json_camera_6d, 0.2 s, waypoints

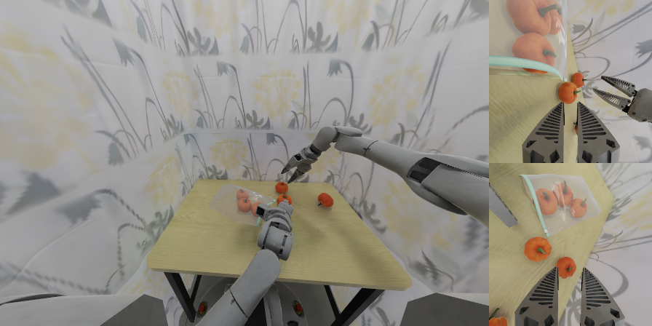R 247 84 807, -32 60 73, -41 -78 47, 58. L 200 212 683, 36 1 93, 27 -96 -9, 31. Base. Camera 593, -1 -89 -46
{"right": {"position": [0.247, 0.084, 0.807], "rotation": [-0.855, 0.144, -0.498, -0.405, -0.784, 0.470], "gripper": 0.058}, "left": {"position": [0.200, 0.212, 0.683], "rotation": [-0.894, -0.280, 0.349, 0.267, -0.960, -0.088], "gripper": 0.031}, "base": [0.000, 0.000, 0.000]}

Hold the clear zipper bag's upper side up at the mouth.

{"right": {"position": [0.252, 0.091, 0.794], "rotation": [-0.809, 0.196, -0.554, -0.484, -0.758, 0.438], "gripper": 0.059}, "left": {"position": [0.170, 0.216, 0.696], "rotation": [-0.896, -0.283, 0.343, 0.270, -0.959, -0.087], "gripper": 0.031}, "base": [0.002, 0.000, -0.001]}
